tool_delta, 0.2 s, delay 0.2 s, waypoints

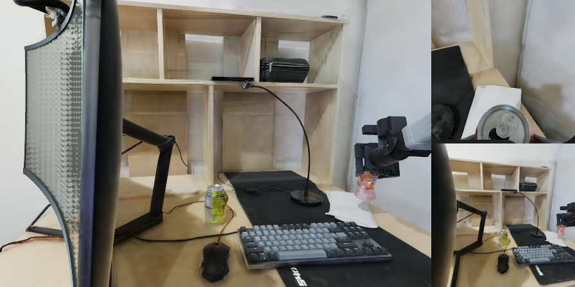R 529 221 691, 26 42 87, 96 0 -29, 62. Camera 369, 0 16 99, 100 -1 0

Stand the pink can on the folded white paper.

R501464539504497497494
